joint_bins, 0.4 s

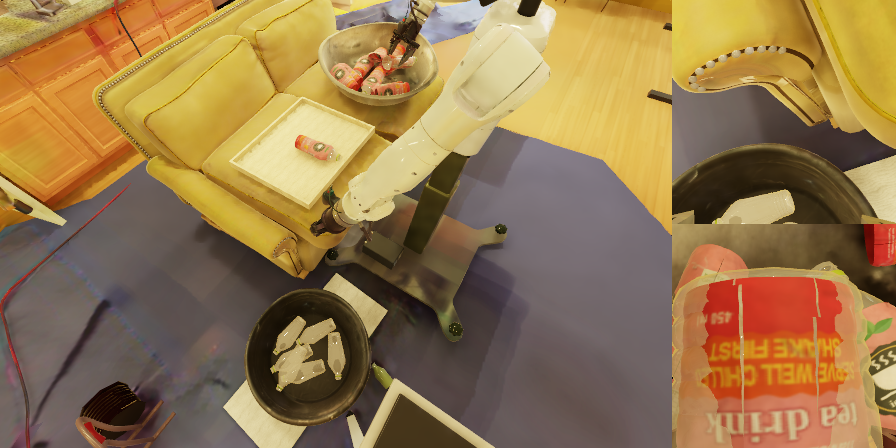R joints -69 -4 59 -92 34 17 65, 401 -341 355, 24 49 -84, 91 -41 2, 63. L joints 74 40 -11 -109 -71 -11 -17, 231 558 330, 47 0 -88, -42 -88 -23, 55. Camera -50 938 1127, 28 -44 -85, -86 -50 -2

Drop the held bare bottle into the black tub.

123 147 128 103 186 157 92 158 127 130 119 123 123 127 110 167
